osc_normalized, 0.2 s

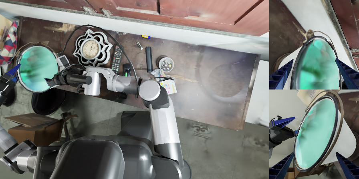R 338 361 235, 17 92 -35, 45 -39 -81, 103. L 372 549 253, 83 -30 -47, 22 -60 77, 103. Camera 296 -200 1038, -4 17 -98, -1 -98 -17

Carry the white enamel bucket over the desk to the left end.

[-0.002, -0.003, -0.001, 0.000, 0.000, 0.000, -1.00, 0.003, -0.004, 0.003, 0.000, 0.000, 0.000, -1.00]
